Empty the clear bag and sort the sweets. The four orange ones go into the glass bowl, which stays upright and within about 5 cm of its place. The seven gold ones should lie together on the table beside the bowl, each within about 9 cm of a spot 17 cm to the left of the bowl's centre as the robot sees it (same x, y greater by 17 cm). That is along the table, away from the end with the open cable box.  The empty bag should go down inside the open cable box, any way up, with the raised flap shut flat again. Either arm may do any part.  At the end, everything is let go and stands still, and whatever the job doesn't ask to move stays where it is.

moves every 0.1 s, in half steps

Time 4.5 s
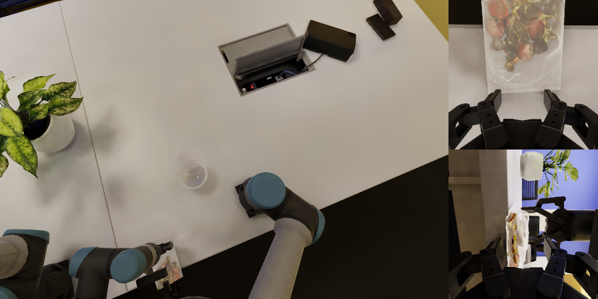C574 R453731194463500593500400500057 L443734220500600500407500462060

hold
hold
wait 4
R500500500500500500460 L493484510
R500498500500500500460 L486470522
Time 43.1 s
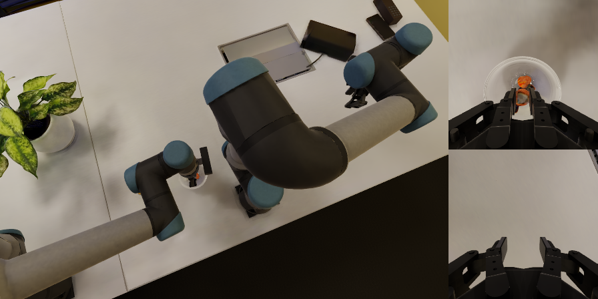C574 R617684354500600500519500598046 L473722291500600500523500403018

L500550500
L500524500
L500512500
L500504500
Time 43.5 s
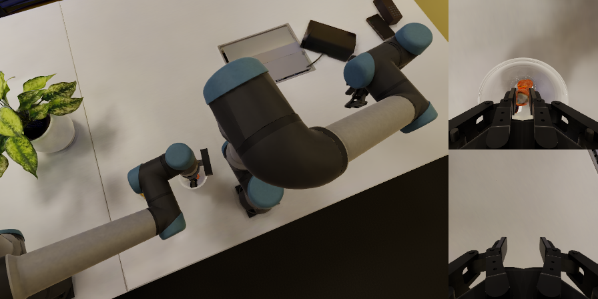C574 R617684354500600500519500598046 L473726291500600500523500403018

L501504498
L501504498
hold
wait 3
L500498500500500500514
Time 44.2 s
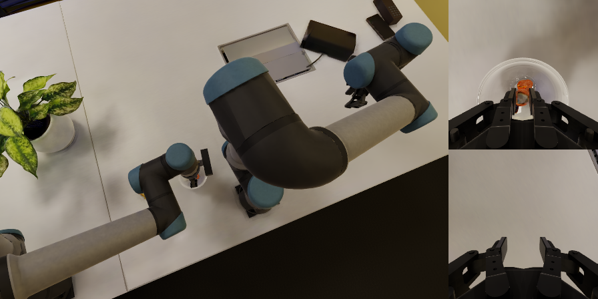C574 R617684354500600500519500598046 L473727291500600500523500403018

L500498500500500500512
L500478500500500500512
L500458500500500500506
L484424487500494500500
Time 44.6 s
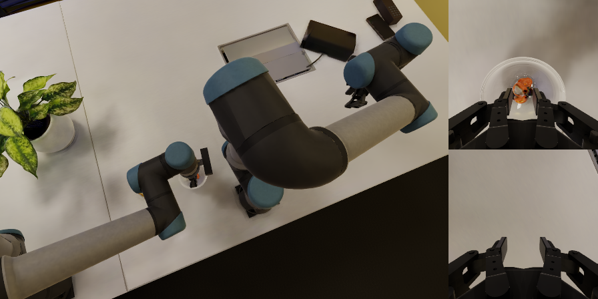C574 R617684354500600500519500598046 L473723291500600500523500403030

L466406475500490500500
L429428445501476498500
L400464426501466498500
L381494411501458498500
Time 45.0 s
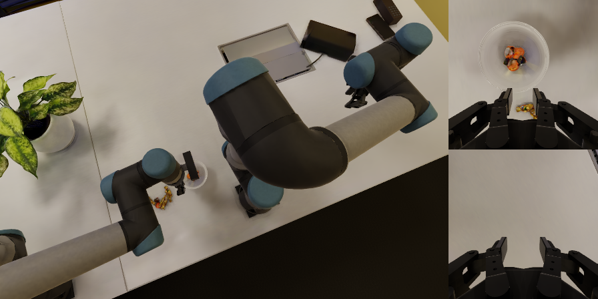C574 R617684354500600500519500598046 L460713281500600500538500407030

L383492412500458500500
L385494413500460500500
L386494414501460498500
L403496426501466498500
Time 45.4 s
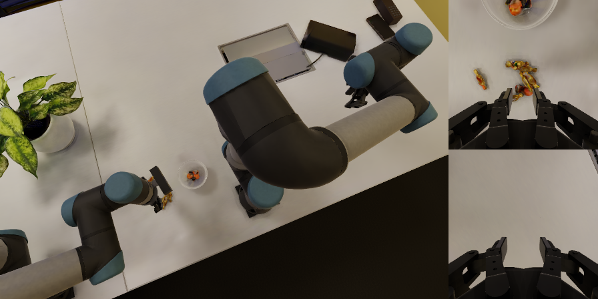C574 R617684354500600500519500598046 L439713266499600500560500420030

L415496436499470497500
L451506462499482497500
L470516477501490498500
L493514493
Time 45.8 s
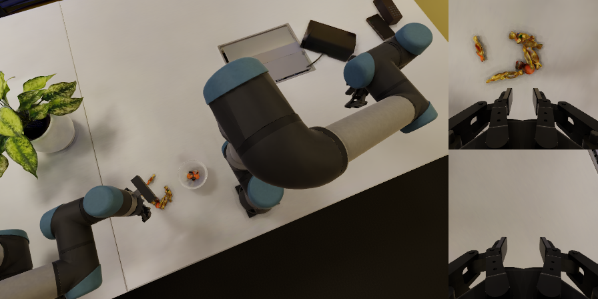C574 R617684354500600500519500598046 L430714259500600500568500427030

L496506495
hold
hold
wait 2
L504504498498484499475
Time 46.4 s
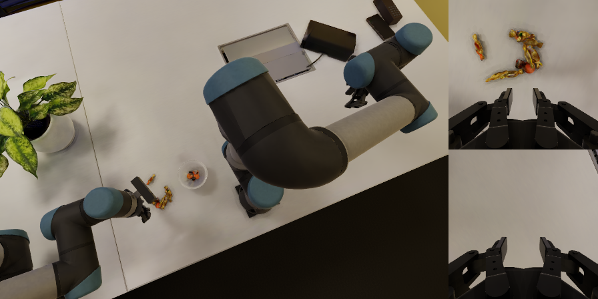C574 R617684354500600500519500598046 L430715259500600500569500428029

L509510494498468499475
L521522487500436500476
L527530482500414500490
L532540478500392500500
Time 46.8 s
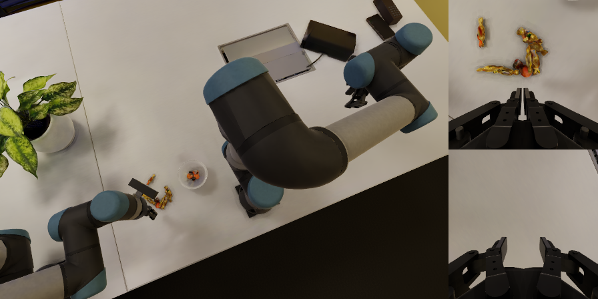C574 R617684354500600500519500598046 L434718257500600500592500461005

L532542478500386500500
L532540478499392502500
L528538480499400502495
L519544486500434500514
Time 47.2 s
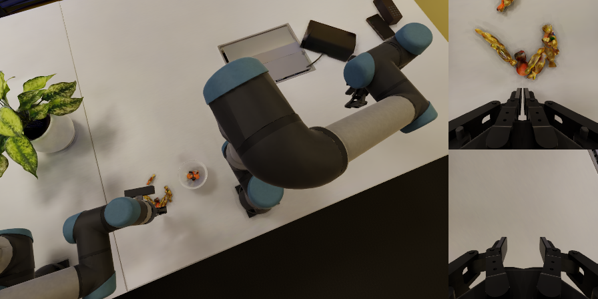C574 R617684354500600500519500598046 L439725253500600500597500525003

L512552493500464500500
L503550499500492500500
L499542504500496500493
L491524521500500500486
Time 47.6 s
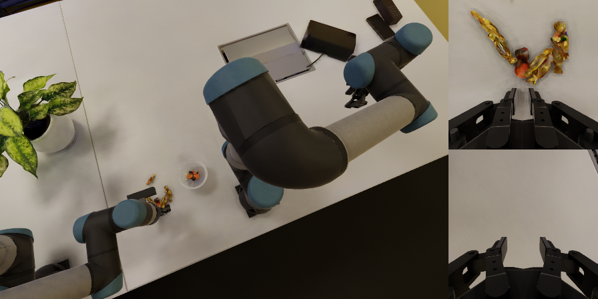C574 R617684354500600500519500598046 L440733253501600500594499534012

L484514535500500500487
L480504544
L480504544
L482502545
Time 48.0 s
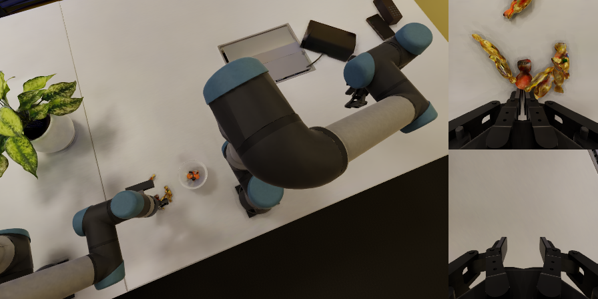C574 R617684354500600500519500598046 L437734260501600500594499534005

L481502547
L482502548
L484502549
L486502543
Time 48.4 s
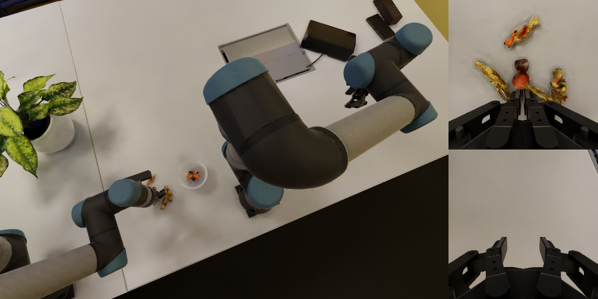C574 R617684354500600500519500598046 L434734268501600500594499534005

L486502539
L490502522
L495502511
hold
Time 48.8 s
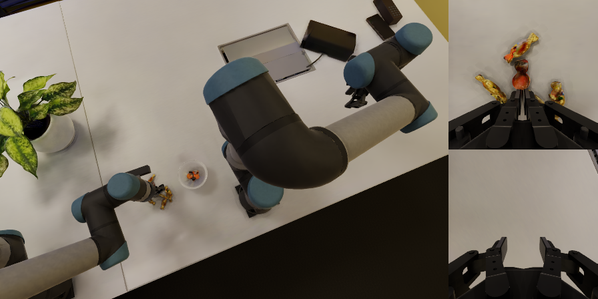C574 R617684354500600500519500598046 L433734272501600500594499534005

hold
hold
hold
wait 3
L499500502499500502525
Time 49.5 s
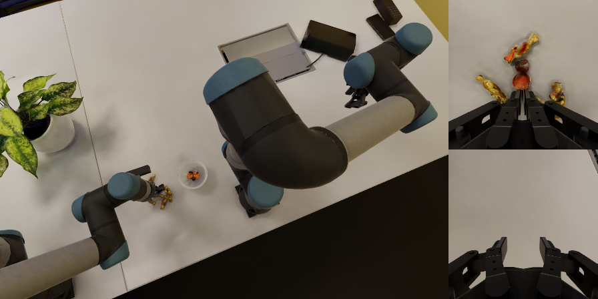C574 R617684354500600500519500598046 L433734272500600500594500534005

L499500502499500502525
L495500511500500500524
L491500521500500500512
L488500525
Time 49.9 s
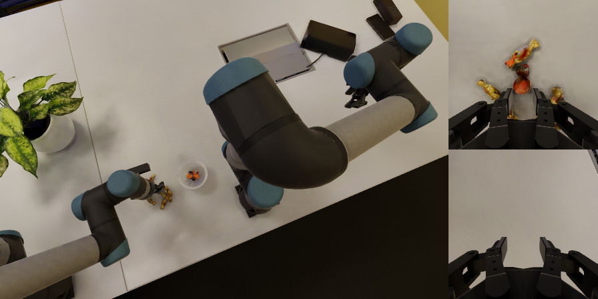C574 R617684354500600500519500598046 L432734274500600500594500534030

L489500524
L493500514
L497500508
hold
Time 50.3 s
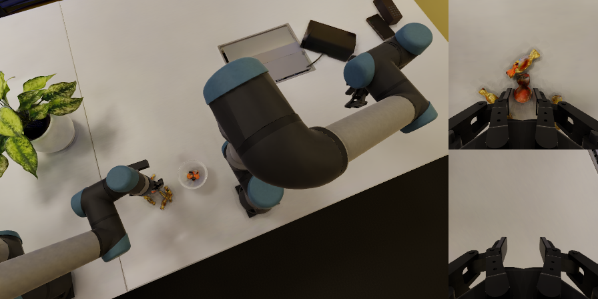C574 R617684354500600500519500598046 L431734276500600500594500534030

hold
L500498500500500500470
L500496500500500500470
L500476500500500500471
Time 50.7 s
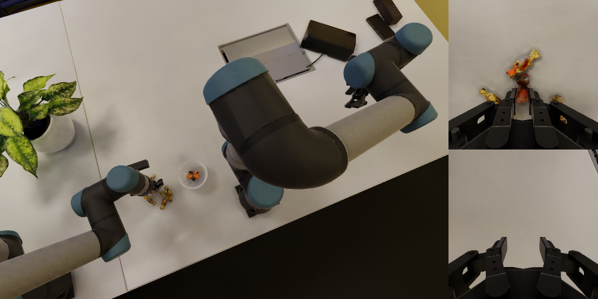C574 R617684354500600500519500598046 L431734276500600499594501534015

L500458500501500498485
L504416501501500498485
L506392502501500498485
L543386514
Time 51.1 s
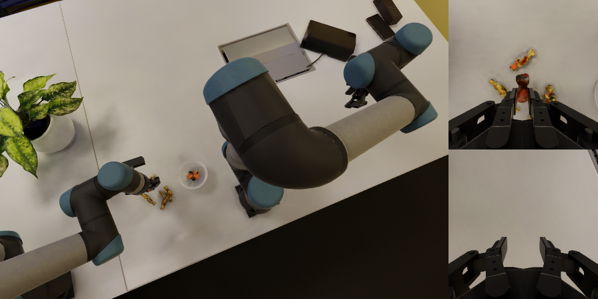C574 R617684354500600500519500598046 L431720277500600500594500534015

L578406523
L618446536
L630476536
L638500539
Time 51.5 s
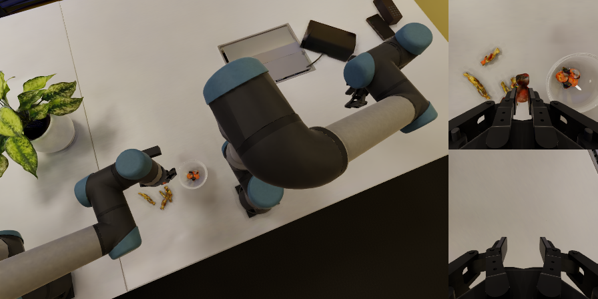C574 R617684354500600500519500598046 L451711283500600500594500534015

L636500538
L616518532
L596534526
L553562511
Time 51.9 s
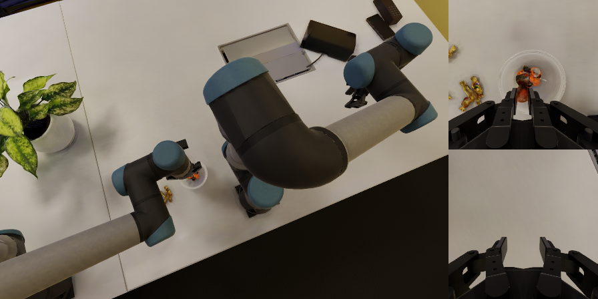C574 R617684354500600500519500598046 L470715289500600500594500534015

L528574504
L507568497
L504550498
L502524497
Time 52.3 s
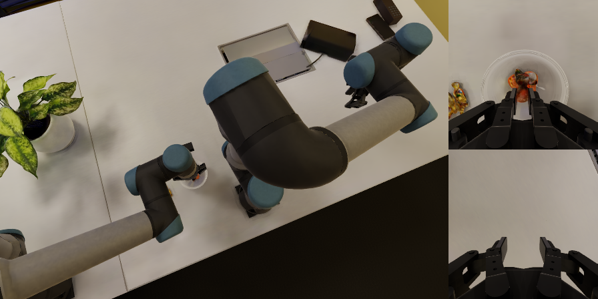C574 R617684354500600500519500598046 L472725289500600500594500534015

L502512497
L502502497
L502502497
hold
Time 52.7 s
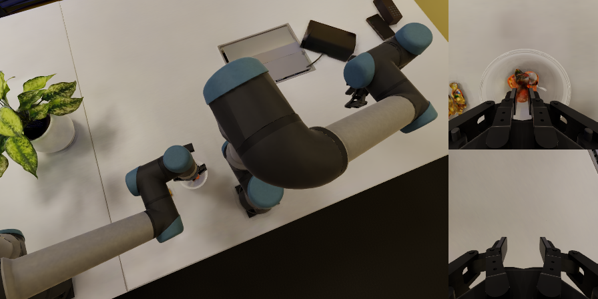C574 R617684354500600500519500598046 L472726289500600500594500534015

hold
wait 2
L500500500500500500515
L500498500500500500515
L500480500500500500515
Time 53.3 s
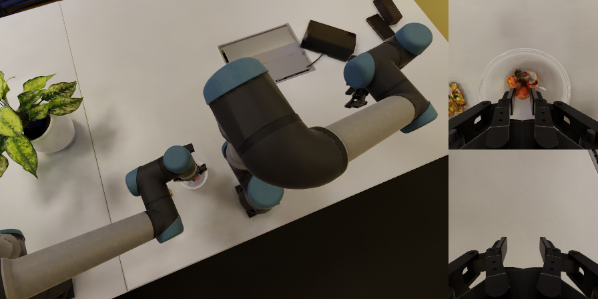C574 R617684354500600500519500598046 L472726289500600500594500534026

L500464500500500500508
L500426500
L500400500
L488374489
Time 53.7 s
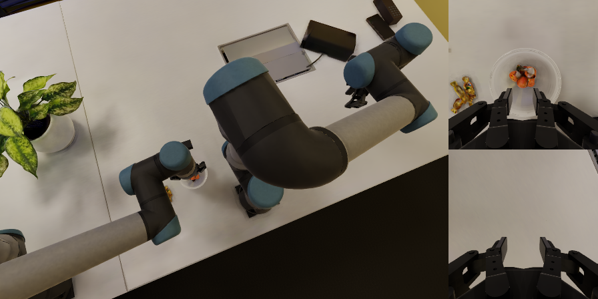C574 R617684354500600500519500598046 L472714289500600500594500534030

L476370479
L455372463
L445380453
L437390446
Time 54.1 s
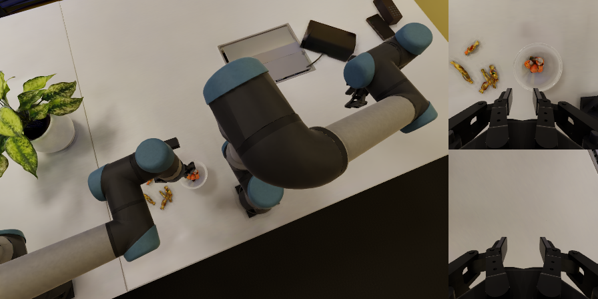C574 R617684354500600500519500598046 L464693282500600500594500534030

L437396446
L445414453
L452426461
L467448473
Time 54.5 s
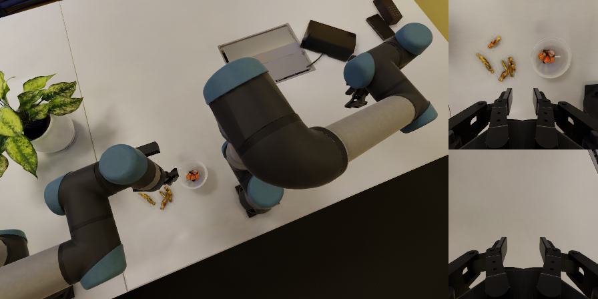C574 R617684354500600500519500598046 L455678274500600500594500534030

L475460481
L487480491
L492490494
L497496498
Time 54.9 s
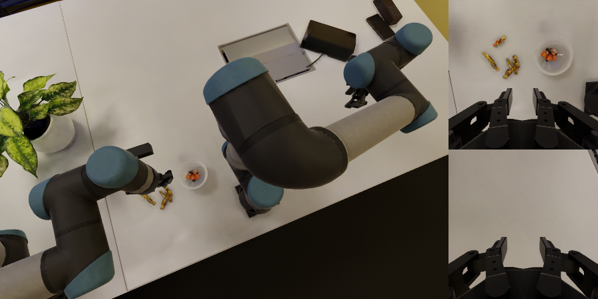C574 R617684354501600500519500598046 L453675273500600500594500534030

L497496498
L497494501
L497494501
L497496501
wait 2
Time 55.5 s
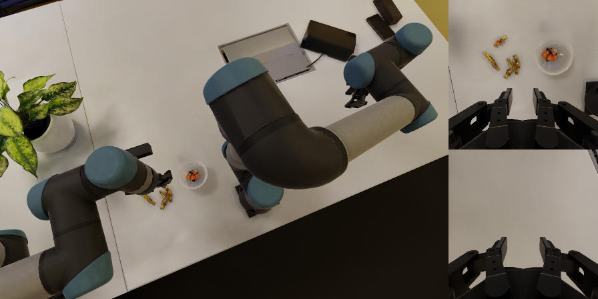C574 R617684354500600500519500598046 L453675273500600500594500534030

hold
hold
hold
hold
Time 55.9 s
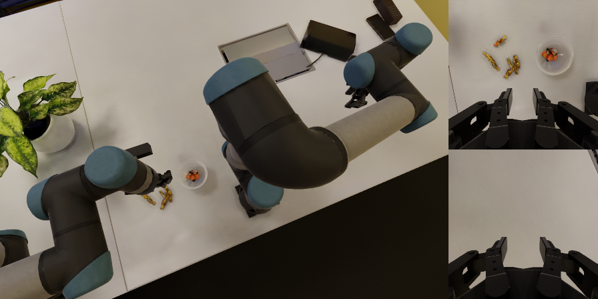C574 R617684354500600500519500598046 L453675273500600500594500534030

hold
hold
hold
hold
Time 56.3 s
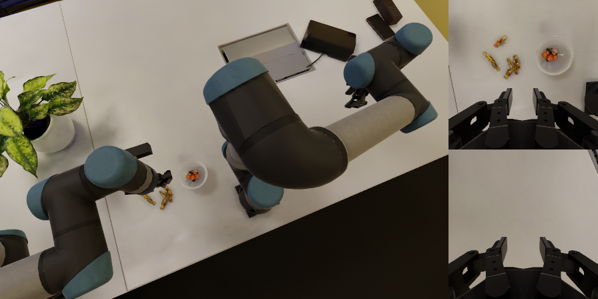C574 R617684354500600500519500598046 L453675273500600500594500534030

hold
hold
hold
hold
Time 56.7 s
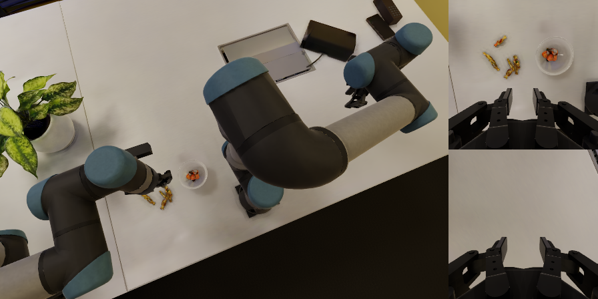C574 R617684354500600500519500598046 L453675273500600500594500534030

done
